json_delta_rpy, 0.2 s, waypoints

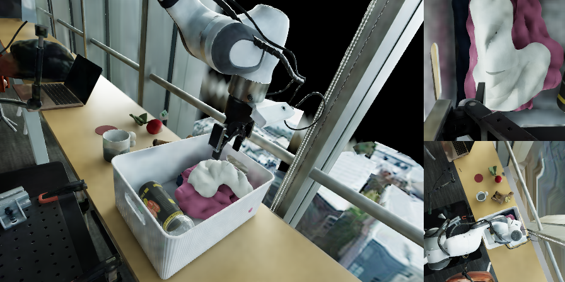R 670 -60 210, 0 4 -100, -99 -14 -1, 82. Camera 286 -382 512, 62 62 -48, 77 -60 21

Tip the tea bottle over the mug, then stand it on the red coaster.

{"arm": {"position": {"x": -57.9, "y": 7.1, "z": 0.0}, "rotation": {"roll": -1.9, "pitch": 0.2, "yaw": 1.6}, "grip": 0.94}}
